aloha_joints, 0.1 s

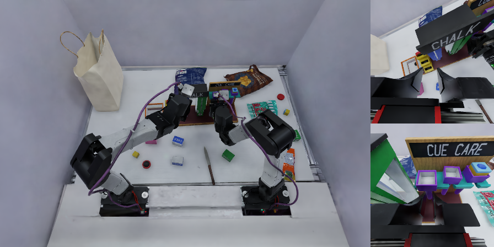R joints 34 110 40 62 31 5, 431 -109 101, 99 5 -14, 5 -100 -1, 15. L joints -46 85 59 -8 -30 -6, 347 70 184, 85 -16 -50, -29 -94 -19, 39. Camera -171 40 954, 49 0 -87, -1 -100 0
[-0.795, 1.489, 1.022, -0.135, -0.518, -0.106, 0.49, 0.597, 1.928, 0.706, 1.075, 0.547, 0.079, 0.18]

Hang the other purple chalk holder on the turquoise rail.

[-0.795, 1.489, 1.022, -0.135, -0.518, -0.106, 0.48, 0.579, 1.967, 0.741, 1.055, 0.517, 0.060, 0.00]
